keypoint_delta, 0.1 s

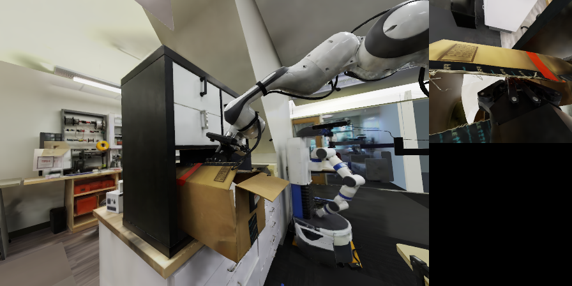R -30 124 561, -54 80 -24, -71 -29 64, 1. Camera 370, 0 -5 100, 100 5 0

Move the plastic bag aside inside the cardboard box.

R524496493497496498503499492
